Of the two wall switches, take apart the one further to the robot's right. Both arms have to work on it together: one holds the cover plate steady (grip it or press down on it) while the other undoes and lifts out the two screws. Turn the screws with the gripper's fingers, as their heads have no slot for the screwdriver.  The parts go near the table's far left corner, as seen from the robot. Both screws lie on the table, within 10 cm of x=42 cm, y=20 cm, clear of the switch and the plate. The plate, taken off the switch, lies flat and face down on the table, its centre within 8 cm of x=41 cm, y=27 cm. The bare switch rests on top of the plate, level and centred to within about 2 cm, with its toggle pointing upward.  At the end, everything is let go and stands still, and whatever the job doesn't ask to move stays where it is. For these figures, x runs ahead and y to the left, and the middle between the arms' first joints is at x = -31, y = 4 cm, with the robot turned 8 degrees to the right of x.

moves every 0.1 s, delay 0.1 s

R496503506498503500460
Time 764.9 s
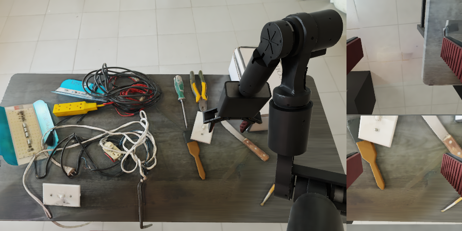C563 R540658318498600501600502501087e565627273 L317658302501600498600499499086e291631262

R492505512496506500460
R485509520492510501460
R480512527489514501464e484479524
R477515531489514501483e481476525
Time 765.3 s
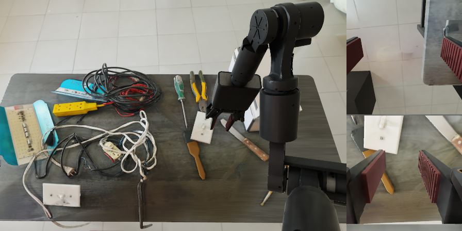C563 R534663325495599489599503485028e560623278 L317658302501600498600499499086e291631262

R478518532489513501495
R484519522493509500500
R491517512498503500500
R496509505
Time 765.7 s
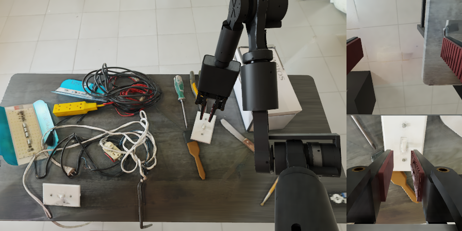C563 R528671335492598480596502472021e553617284 L317658302501600498600499499086e291631262

R499501502
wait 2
R501499501
hold
R502506500
R504512499
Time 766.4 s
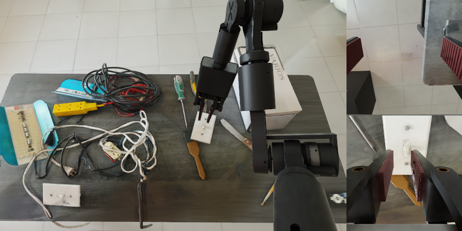C563 R528673335492598480596502472021e552618284 L317658302501600498600499499086e291631262

R504517498500499500500
R503519497
R502518496
R500516496
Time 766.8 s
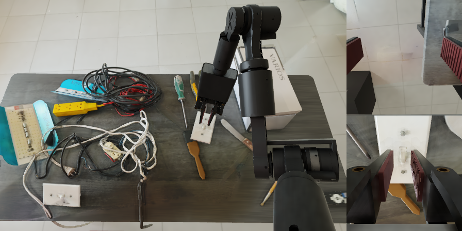C563 R529680334493598480596502472021e553621282 L317658302501600498600499499086e291631262

R500509498500500500479
R500503499500500500479
R500500500500500500489
hold
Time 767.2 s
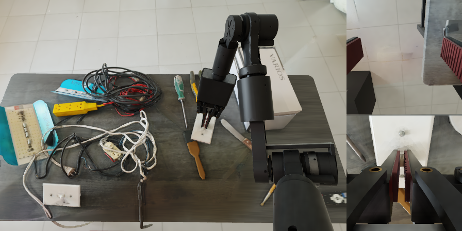C563 R529683333493598480596502473005e553622280 L317658302501600498600499499086e291631262

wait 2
R500492500
R500483500
R499468501
R499457501
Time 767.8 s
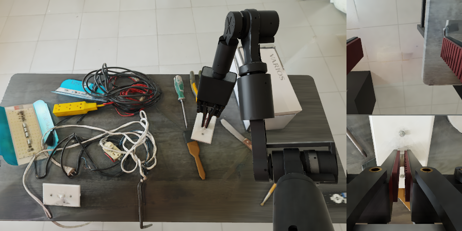C563 R529676332493598479596501473005e552620282 L317658302501600498600499499086e291631262

R481457493501506500496
R463461486501511500496
R449477480501513500496
R442492476500515500496
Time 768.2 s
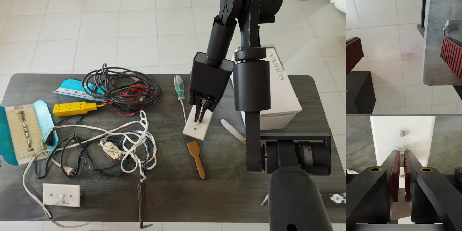C563 R516661328490598482591501458005e545619284 L317658302501600498600499499086e291631262

R439497475500515501496
R439498473500516501496e461514487
R440498470500516501496e462514484
R443498468501514501496
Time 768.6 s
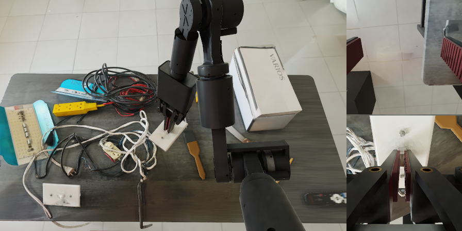C563 R492660316486598484576500435005e528625279 L317658302501600498600499499086e291631262

R446499464501515501496
R448500459500515501496
R452502454500514500496
R456503452500514500496
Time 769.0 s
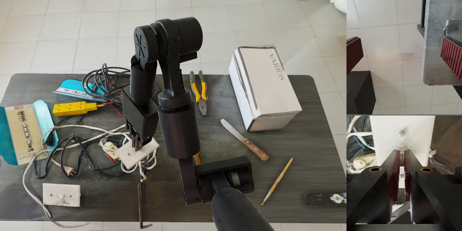C563 R470660300483598489558501419005e512631268 L317658302501600498600499499086e291631262

R460503448500513501496e481515468
R463504445500512501496e487514468
R466510446500510500496
R467514447500511500496
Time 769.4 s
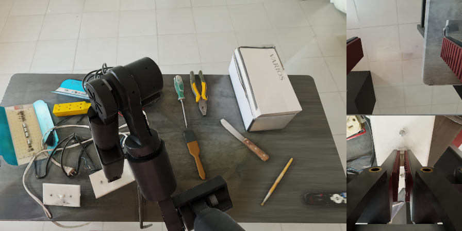C563 R454662278481598492540500408005e506638255 L317658302501600498600499499086e291631262

R478529462500507501496
R490543480501501501496e536519488
R498539492e533514495
R502529497
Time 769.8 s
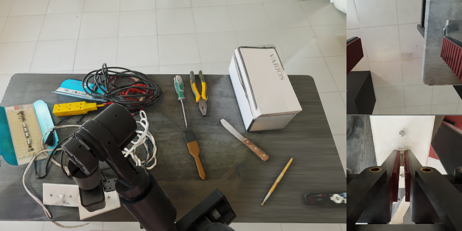C563 R448676267480598495532501405005e511644246 L317658302501600498600499499086e291631262

R502520500
R501516499e517501507
R500508499499500499516e513499510
R502503500500499499516
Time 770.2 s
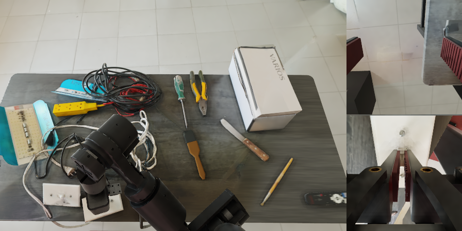C563 R448682268480598494532501405006e518646246 L317658302501600498600499499086e291631262

R500500501500500500514
R500500500500500500505
hold
hold
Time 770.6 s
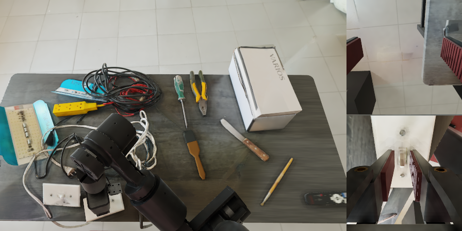C563 R448682268480598494532501405018e519645247 L317658302501600498600499499086e291631263

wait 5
R505495502499500501540 L508500498500509500460
R510490504498500503540 L516500495500519500460
R514494505492501509540 L529499492500533500460e490487506
R515500505486502515538e536509495 L539499489500543500460e489482511
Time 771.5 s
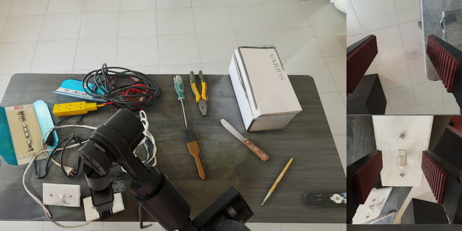C563 R451679268474596489533498406059e523647246 L325659299501600497595498470040e291629264

R516504506486503519526e544512487 L541499487501548500476
R518506507489502520515 L543499488501550500490
R518507505493503521505 L546499488501550500500
R517507505497503522500 L547499487501550500500e515485522
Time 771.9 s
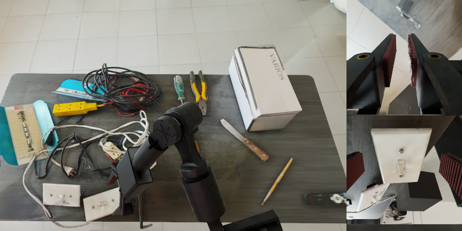C563 R457681271446581476534494406084e537651238 L343658294499600499549499413015e294624271

R514507503499503518500 L547499487500549500500e518484523
R512506503499503515500 L546500486500550500500
R507504501500502508500 L548500486501550500500
R503502500 L550500485501549500500
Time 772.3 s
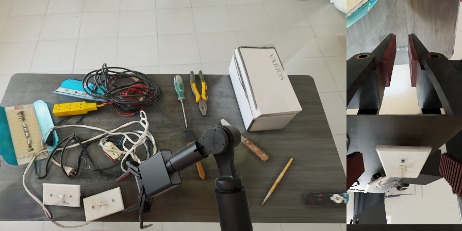C563 R462684273430567478531501405084e546654226 L363658288499600500474500404015e305619279

L552500484500549500500
L552501483500550500500
L553502482500550500500
L554502482500549500500
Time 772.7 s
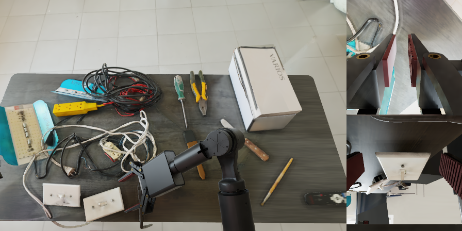C563 R462684272430567478531501405084e547654225 L385659280499600500414499450015e322615285

L555503481500549500500
L555503480500549500500e549490502
Re505499502 L556502480500550500500e550489499
Re506499503 L556502480500549499500
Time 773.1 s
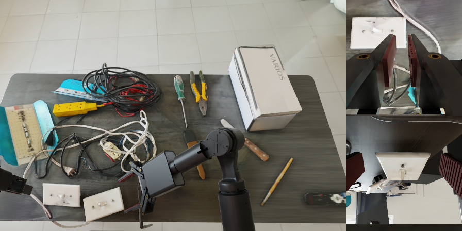C563 R462684273429567478531501405084e547654225 L407660271499600500403499525015e341610287

L555503480500549499500
L555503480500549500500
L552509487501543500500
L548516494501537500500
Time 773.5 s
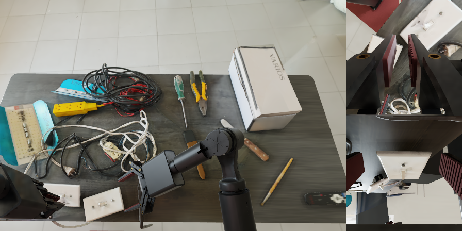C563 R462684273429567478531501405084e548654225 L429662264500600500446500584015e358603286

L533518500500524500500e520484497
L521517503500512500500e510487500
L509510504500505500500
L502502501
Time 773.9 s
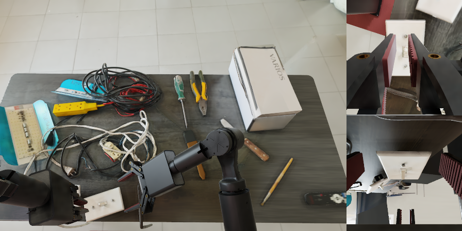C563 R462684273429567478531501405084e548654225 L439669264500600500468500595015e365598285

L500500500
hold
R497504498 L501503501
R493507496 L501506501
R491509495 L501510501
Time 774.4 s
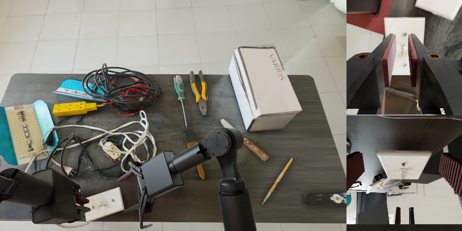C563 R460684272429567478531501405084e548654224 L439670264501600500468500595015e365598285

R490510495 L501513501e499496502
R490509495 L501514501e499494503
R491508496 L500514503
R495505498500500500460 L500514502
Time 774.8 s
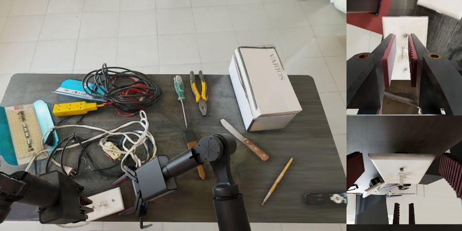C563 R456688270429567478531502405084e546654222 L440675264501600500468501595015e364598285

R498502499500500500460 L500514500
R500501500500500500460 L500513500
R500500500500500500460 L500511500e500496502
R500501500500500500460 L500506500e501491503
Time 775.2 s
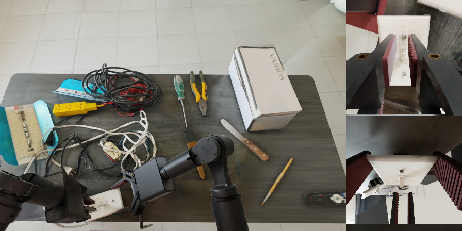C563 R456689270429567478531502405069e546654221 L440681264501600499469501595015e364599285

R500502500500500500460
Re505499502
Re505499502
hold
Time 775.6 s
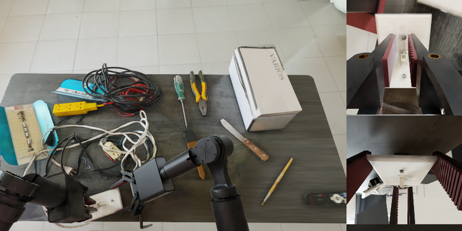C563 R455689270429567478531502405069e546654222 L440682265500600500469501595015e364598286

hold
hold
L497504500
L495509500
L497509500
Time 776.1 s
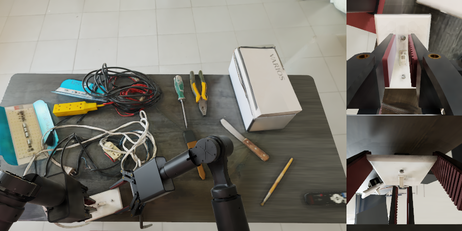C563 R455689270429567478531502405069e547654222 L439683265501600500468500595015e363598286

L499507500
L500504500500500500485e501494502
L500502500500500500485e502492502
L500501500501500500491
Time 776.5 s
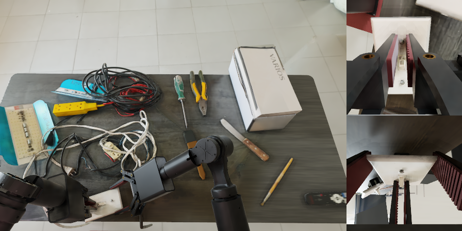C563 R455689270429566478531502405069e547654222 L439684265501600500469500595005e363598286

L499500500501500501496
L500500500500501501495
L500501500500500500495
L500500500500486500495
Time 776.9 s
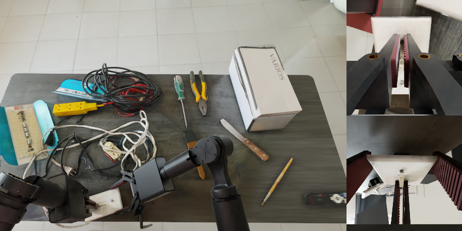C563 R455689270429566478531502405069e547654222 L439684265500600500468500595005e363597286

L499500500500472500495
L499500500500461500495
L500500500500452500495
L500499499500450500495
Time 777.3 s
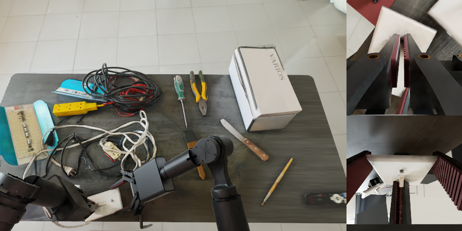C563 R455689270429566478531502405069e547654222 L440684265500600501420500560005e363600285

L500499499500451500495
L500500499500450500495
L500500500500450500495
L500499499500451500495e499505498
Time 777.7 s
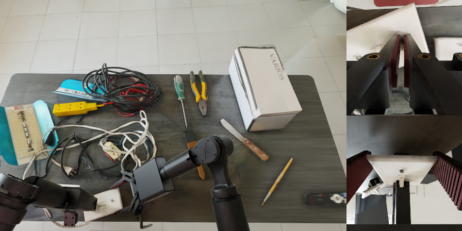C563 R455689270429566478531502405069e547654222 L440684265499600501401499484005e363604283

L500500499500450499495e499504498
L500500500500450499495
L500500500500450500495
L501500500500460500495
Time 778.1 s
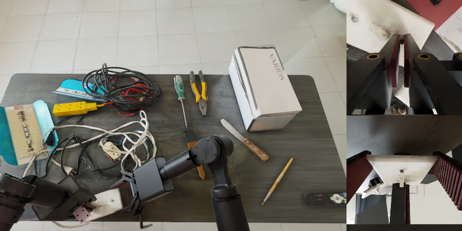C563 R455689270429566478531502405069e547654222 L440683266499600500443500418005e363606282

L501500499500470500495
L501501499500485500514e499495503
L501501500500498500509e498490507
L501502502500500499507
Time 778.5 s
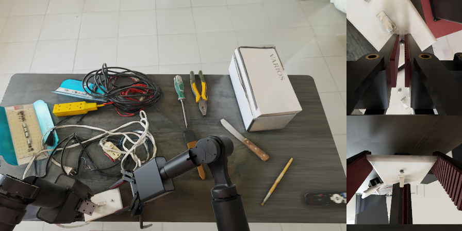C563 R455689270429566478531502405069e547654222 L441684266499600500466500406012e363608281

L500503501
L500502500500500500487
L500501500500500500487e500490505
L500500500500488500493e500491505
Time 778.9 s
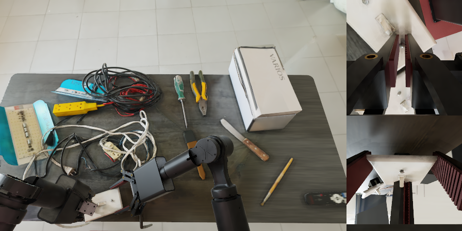C563 R455689270429566478531502405069e547654222 L441684266499600500466500406005e363607282

L500500502500477500495
L500500500500463500495
L500499500500450500495
L500499500500447500495
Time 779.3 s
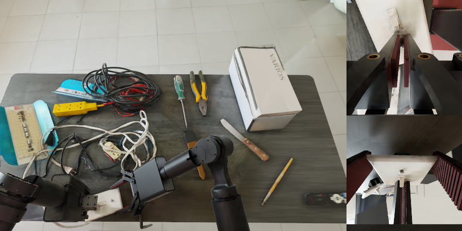C563 R455689270429566478531502405069e547654222 L440684267500600500524500403005e363607282

L500500499500448500495
L500500499500448500495e501505496
L500500499500448500495e501503498
L500499500500449500495
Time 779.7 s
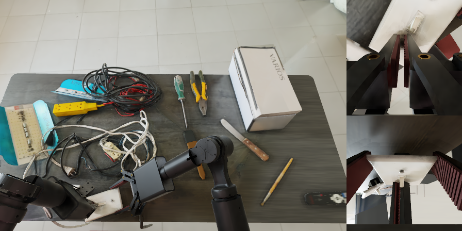C563 R455689270429566478531502405069e547654222 L439684267500600500588500453005e363611279

L500499500500448500495
L500500499500457500495
L500500498500468500495
L500496499499484500495e499491507
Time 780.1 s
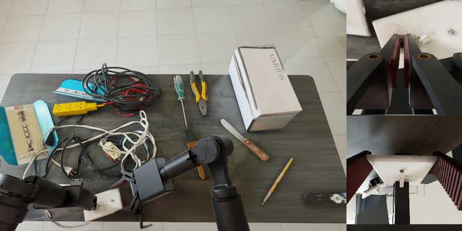C563 R455689270429566478531502405069e547654222 L438684267500600500598500519005e364613277

L501493499e498483513
L500489502
L500487502
L500487501
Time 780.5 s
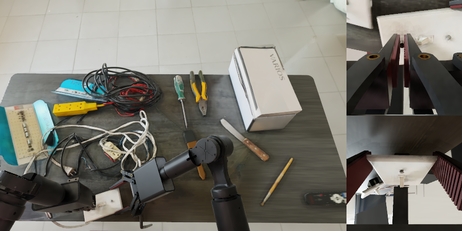C563 R455689270429566478531502405069e547654222 L438681267499600499598501521005e364609280

L501488500e500483510
L501493500e499485509
L499497502
hold
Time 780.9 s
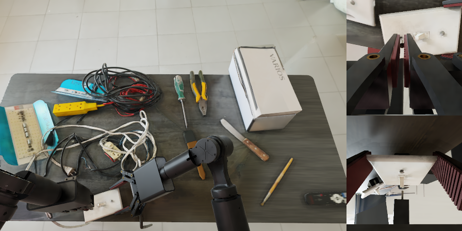C563 R455689270429566478531502405069e547654222 L439677267500600499598501521005e365605282

hold
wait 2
L499491500
L497483499
L490471506502501499495
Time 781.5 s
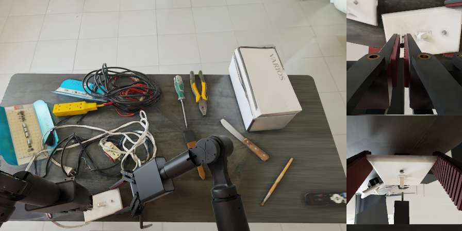C563 R455689270429566478531502405069e547654222 L438674266499600499598501521005e364603283

L484463513504502499495e490476516
L475474534508504500495e478479520
L468488552511506500495
L464496558512506500495
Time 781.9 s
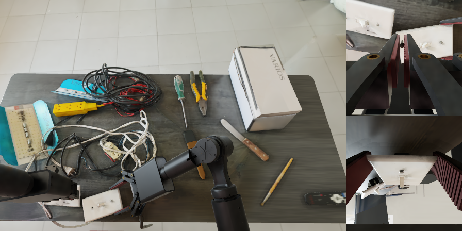C563 R455689270429566478531502405069e547654222 L429663279501600509599498515005e356597289

L464499560512506499495
L464500558512506499495
L463500559513506500495
L463500559513506500495e452507502
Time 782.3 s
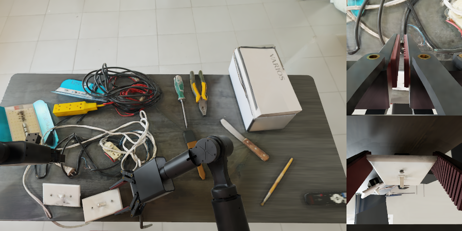C563 R455689270429566478531502405069e547654222 L414662304504596527600495503005e337597294

L463500558512505499495e450510498
L463502556511505499495
L462501559512505500495
L462500559512505500495
